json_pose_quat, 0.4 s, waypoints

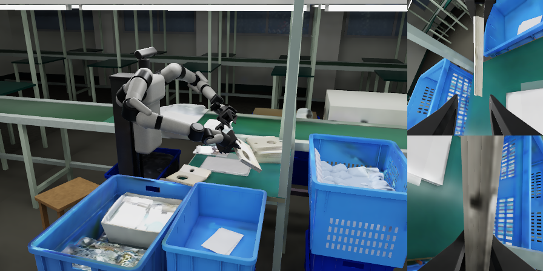R 536 -168 188, 46 66 -59, 70 14 70, 16. L 453 29 235, 53 -79 -30, -67 -17 -73, 33. Camera 898 -1663 812, -31 89 -34, 94 33 0
{"right": {"position": [0.536, -0.168, 0.188], "rotation": [0.021, 0.476, 0.756, 0.450], "gripper": 0.016}, "left": {"position": [0.453, 0.029, 0.235], "rotation": [0.032, 0.488, -0.643, 0.589], "gripper": 0.033}}

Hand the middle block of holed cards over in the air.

{"right": {"position": [0.531, -0.193, 0.190], "rotation": [0.036, 0.513, 0.747, 0.421], "gripper": 0.000}, "left": {"position": [0.453, 0.044, 0.234], "rotation": [0.012, 0.519, -0.645, 0.561], "gripper": 0.034}}
